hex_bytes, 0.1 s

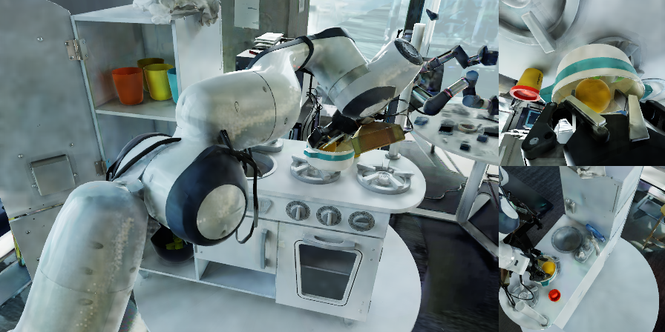R 193 423 856, -29 82 50, -87 -1 -49, 73. Camera 486, 0 49 87, 100 0 0

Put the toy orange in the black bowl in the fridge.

8008008008008008002BD
